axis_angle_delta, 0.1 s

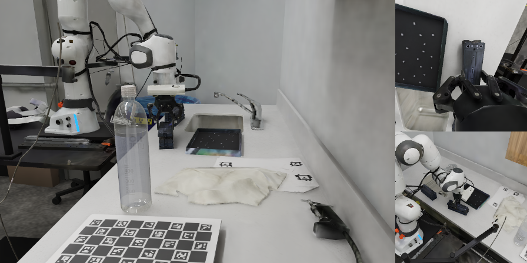R 384 -95 60, -2 1 -100, -98 -18 2, 54. Camera 635 -1264 387, -10 95 -28, 99 11 -1

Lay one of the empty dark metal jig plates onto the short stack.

position: 0.3 -0.6 -0.8; rotation: -0.57 -0.73 0.38 1.5; gripper: 1.4
